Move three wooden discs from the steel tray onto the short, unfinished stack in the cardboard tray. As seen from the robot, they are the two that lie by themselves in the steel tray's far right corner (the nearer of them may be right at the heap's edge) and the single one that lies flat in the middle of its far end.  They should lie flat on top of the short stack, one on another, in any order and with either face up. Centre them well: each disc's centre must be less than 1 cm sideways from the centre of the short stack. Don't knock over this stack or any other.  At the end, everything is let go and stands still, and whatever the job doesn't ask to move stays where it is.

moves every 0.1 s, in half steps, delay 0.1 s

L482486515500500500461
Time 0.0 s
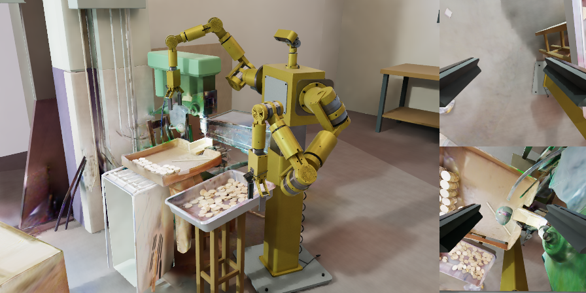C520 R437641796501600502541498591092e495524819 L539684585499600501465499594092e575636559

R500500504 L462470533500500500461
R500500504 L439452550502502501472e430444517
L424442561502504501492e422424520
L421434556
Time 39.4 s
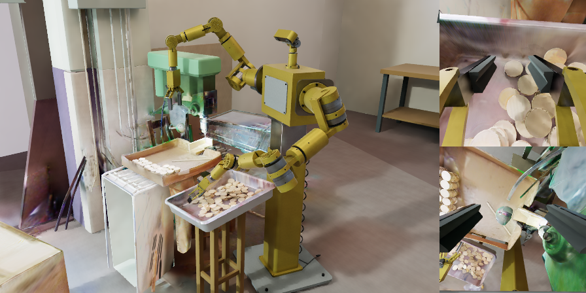C520 R437641796501600502541498591092e495524819 L471722678456573552568490572051e553631578

L501504503498500499460
L500502504500500500467
L500504504498498499487
L501504503
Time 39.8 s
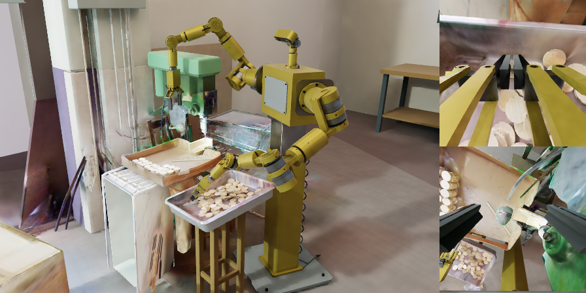C520 R437641796501600502541498591092e495524819 L471723679456574551568490573002e552631579

L503504503
L502504501
L502506501
L500506500
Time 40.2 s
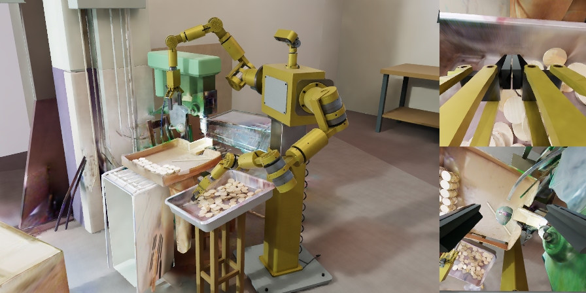C520 R437641796501600502541498591092e495524819 L471723679456574550568491573002e552632579

L500504500
L501504498
L502506501
L502504501
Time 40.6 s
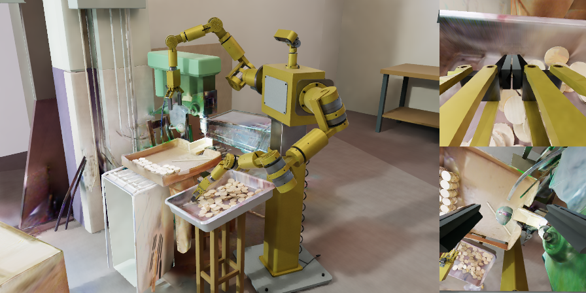C520 R437641796501600502541498591092e495524819 L471724679456574550568491573002e552632579

L501504498
L501506498
L500506500
L500500500
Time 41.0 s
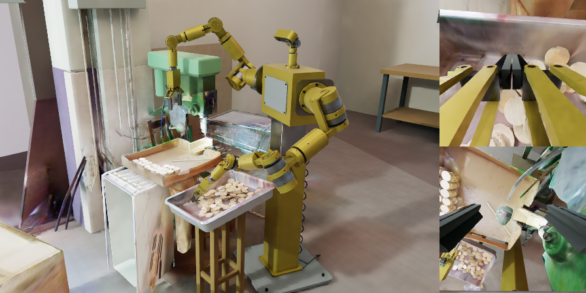C520 R437641796501600502541498591092e495524819 L471724680456574551568490573002e552632579

L500500500
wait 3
L500504500
L496504492
L490502486
L487502482
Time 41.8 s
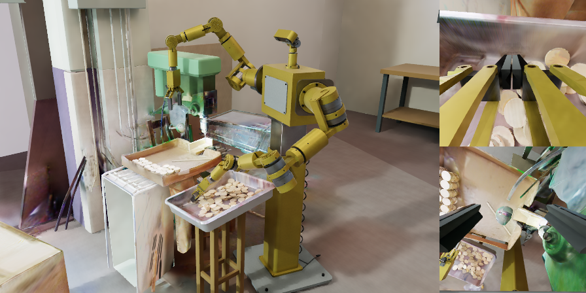C520 R437641796501600502541498591092e495524819 L470724680456574552568490573002e552632579

L487502482
L491502484
L490502486
L490502486
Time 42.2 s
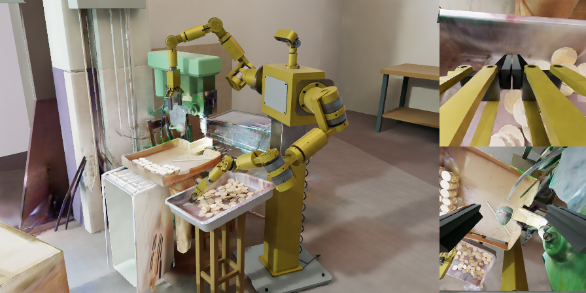C520 R437641796501600502541498591092e495524819 L468724677456574552568490573002e551630579

L492502486
L493500489
L493500489
L493502489
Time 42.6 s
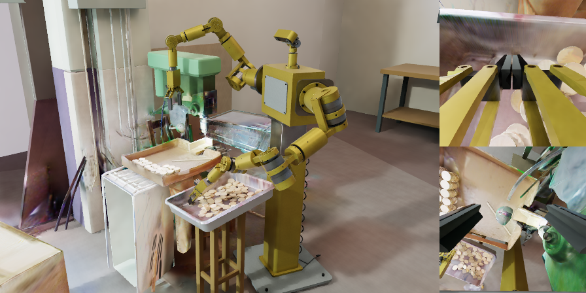C520 R437641796501600502541498591092e495524819 L467725675456574551568490573002e551629579

L495502492
L496500492
L496500492
L496496494
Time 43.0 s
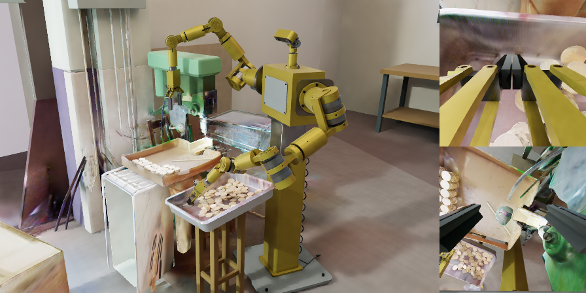C520 R437641796501600502541498591092e495524819 L467725674456574551568490573002e551628578

L496490499
L497494501500500500540
L499498502500500500540
L500500504500500500538
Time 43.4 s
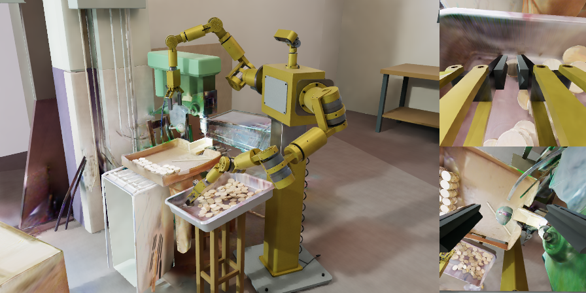C520 R437641796501600502541498591092e495524819 L466725673456574551567490573034e550627578

L500500504500500500519
L500500504500500500507
L500500504
hold
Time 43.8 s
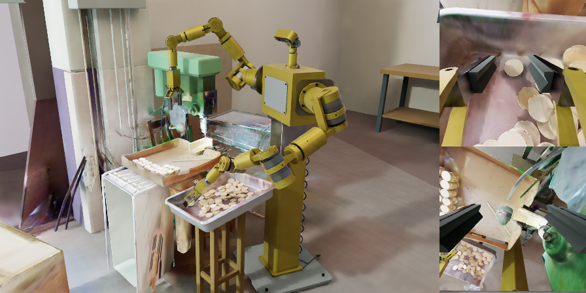C520 R437641796501600502541498591092e495524819 L466725673456574550568490573051e550627578

hold
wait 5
L499502502
L501504503502502501500
L501504503
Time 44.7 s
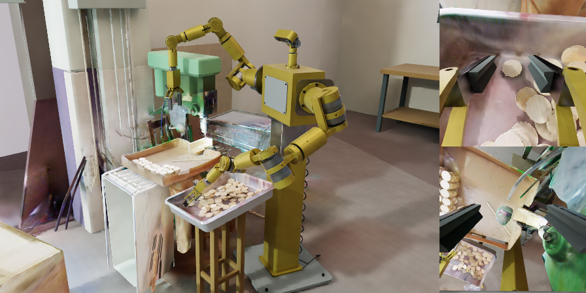C520 R437641796501600502541498591092e495524819 L466724675456574552568490572051e550627579

L498504499
L500504500
hold
L500504500
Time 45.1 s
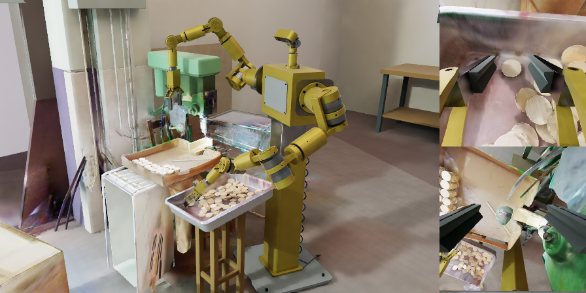C520 R437641796501600502541498591092e495524819 L467725674456574551568490573051e550628579

L500506500
hold
L500504500
L500504500
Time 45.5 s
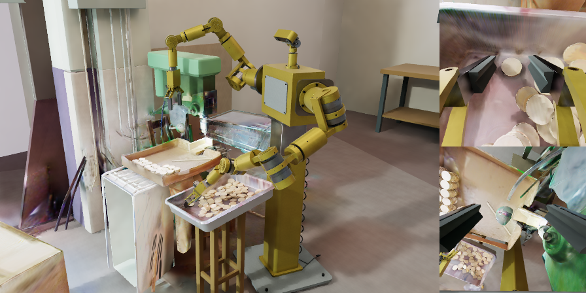C520 R437641796501600502541498591092e495524819 L467726674456574551568490573051e550628579

hold
L500504500
L500506500
hold
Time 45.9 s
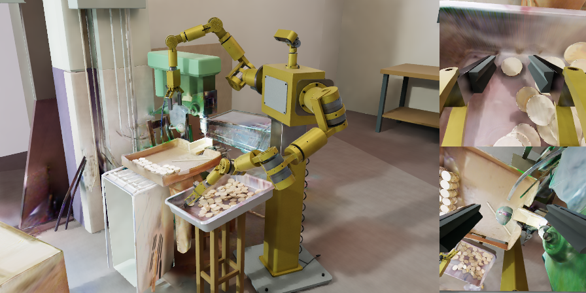C520 R437641796501600502541498591092e495524819 L467727674456574551568490573051e550629579

L500504500
L500500500
L500500500
hold
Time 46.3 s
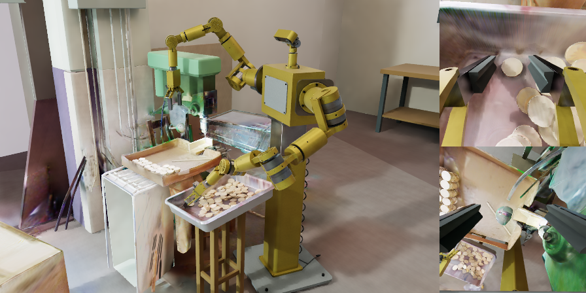C520 R437641796501600502541498591092e495524819 L466727674456574552568490572052e551629579

L500500500
L501496498
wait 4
L503500499
L504500495
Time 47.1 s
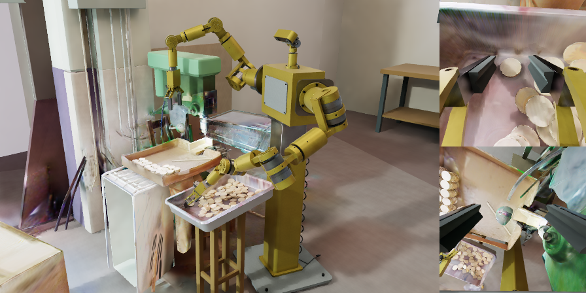C520 R437641796501600502541498591092e495524819 L467727674456574552569490572052e551629579

L503500497500500500466
L501500498500500500466
L502502501500500500478
L500500500500500500487
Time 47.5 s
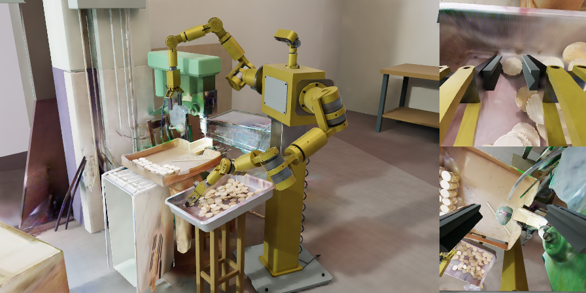C520 R437641796501600502541498591092e495524819 L467726674456573552568490572032e551628578

L500500500500500500487
L500500500500500500487
L502488501
L499476502
L493454506
L490434509
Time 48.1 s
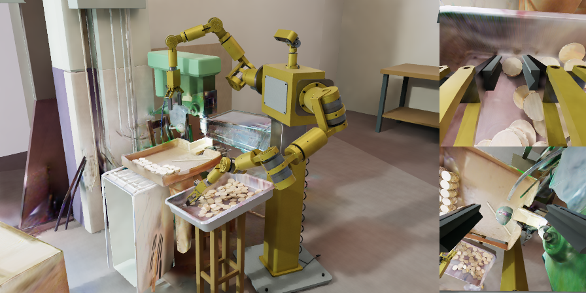C520 R437641796501600502541498591092e495524819 L468723674457574552569490572032e550626578

L482416519502498505490
L478408526503498510490
L479410533502498511490
L476410536502498511490
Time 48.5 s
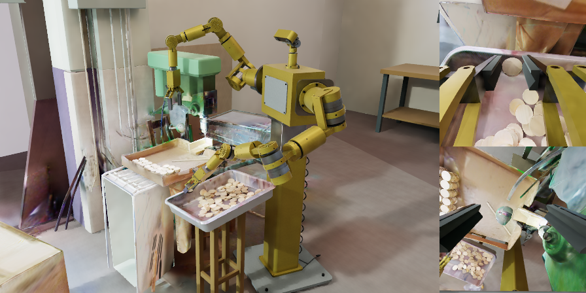C520 R437641796501600502541498591092e495524819 L463705678452571551567492574032e549621577

L476412540505500510490
L476412540505498510490
L474412541503498510490
L475414544503500510490
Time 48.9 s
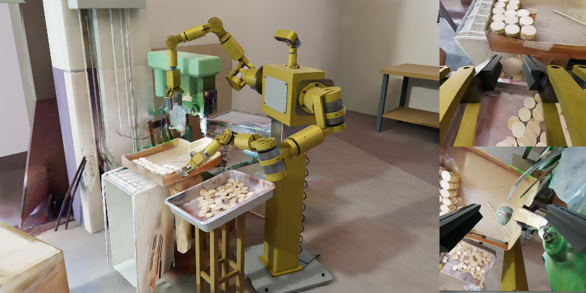C520 R437641796501600502541498591092e495524819 L458687686446566552566495575032e546617579

L474412546502498511490
L474414548502498511490
L473414550505500510490
L474414548505500510490
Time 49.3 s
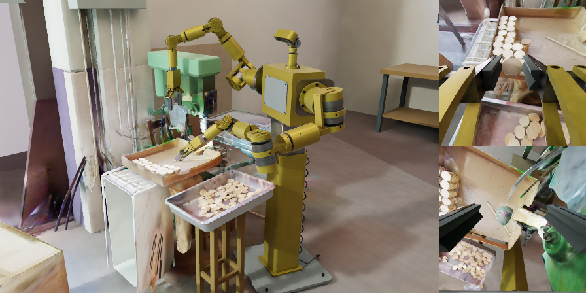C520 R437641796501600502541498591092e495524819 L452669696440561553565499576032e542612585

L483450528502500507490
L498486512
hold
hold
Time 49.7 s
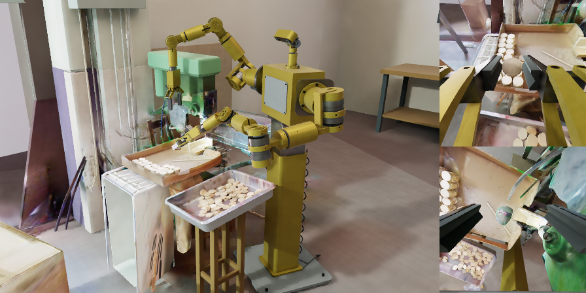C520 R437641796501600502541498591092e495524819 L450662699438558553565500576032e539609589

hold
L498508506499500497490e495496509
L494530523498502493490e488494527
L487552546497502490490e479494552
L478566560497502490490e474494576
L471570572497504490490e474492593
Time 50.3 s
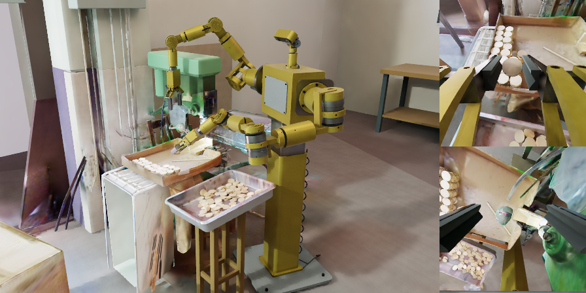C520 R437641796501600502541498591092e495524819 L447673707443563553565496576032e536608599

L461562575496502494490e477488607
L453540581498498499490e483488613
L449516579500498506490e490488612
L449494575500500511490e498488602
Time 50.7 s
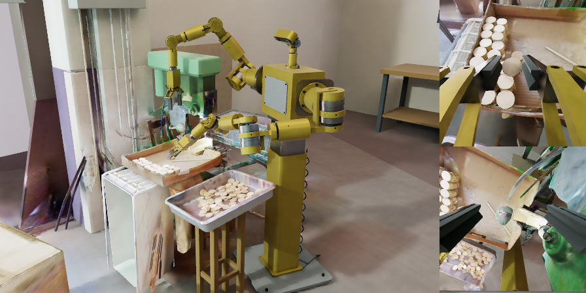C520 R437641796501600502541498591092e495524819 L437682722443564552565496576032e532607619

L452478565502500511490e503490589
L463470554504500512490e507492567
L479478533501500509490e504496540
L493492512e503498516
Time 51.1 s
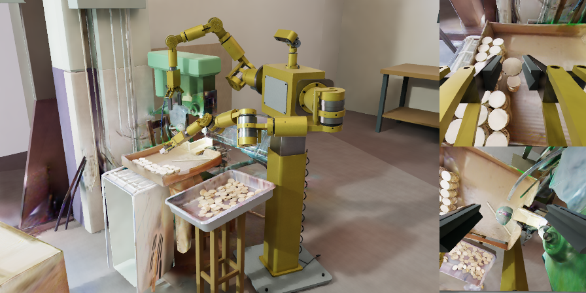C520 R437641796501600502541498591092e495524819 L429678732439559552565500576032e532605633

L500498504
hold
hold
hold
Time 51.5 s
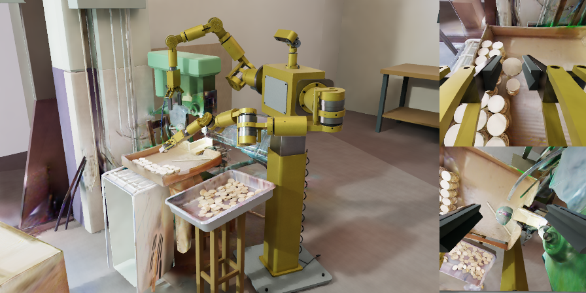C520 R437641796501600502541498591092e495524819 L429678733438559552565500576032e533607636

L500542500501500498490e504518517
L501610498e517558540
L503618499e522568544
L508564501e514538526
L505516504
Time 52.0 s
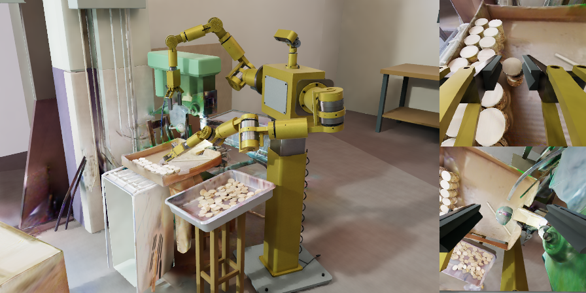C520 R437641796501600502541498591092e495524819 L429696732439560552565499576032e535614641

hold
hold
hold
hold
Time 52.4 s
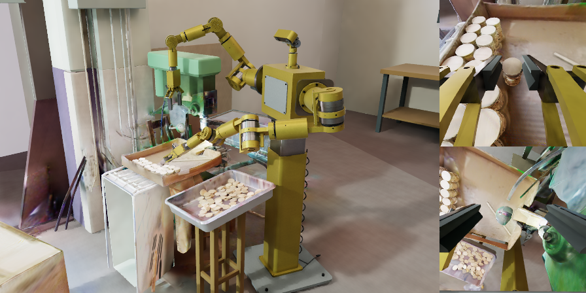C520 R437641796501600502541498591092e495524819 L429696732439559553565499576032e536615642

hold
L501504498499502502490
L501506498
L502506501
L500504500
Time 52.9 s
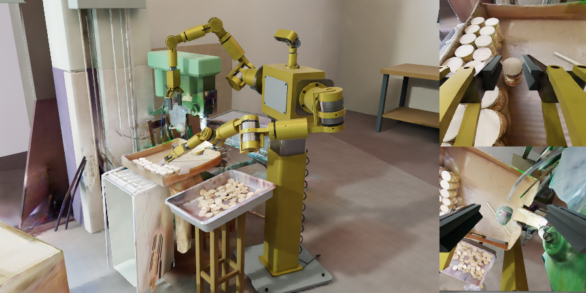C520 R437641796501600502541498591092e495524819 L429696733439559553566500576032e536615642

L500502500500500500514
L500500500500500500511
L500500500500500500508
hold
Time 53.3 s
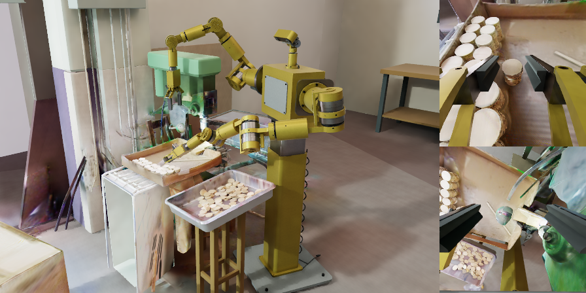C520 R437641796501600502541498591092e495524819 L429696732439559553565500576042e536615642

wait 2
L500490500
L500478500
L498462499
L498452499
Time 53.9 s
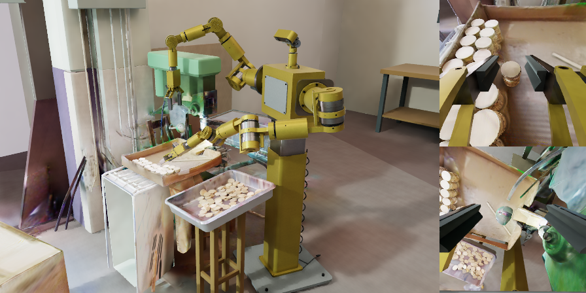C520 R437641796501600502541498591092e495524819 L429693733439559553566500575042e535613639

L505434491
L512418485
L505446487
L498480495
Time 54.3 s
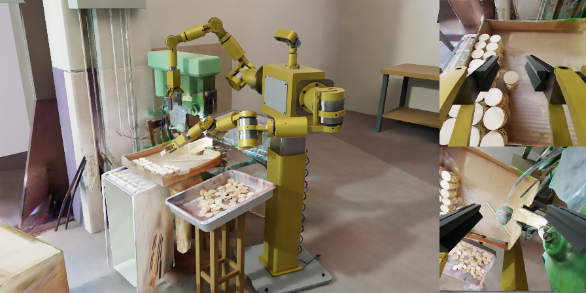C520 R437641796501600502541498591092e495524819 L430679731439558553566500575042e533607632

hold
hold
hold
hold
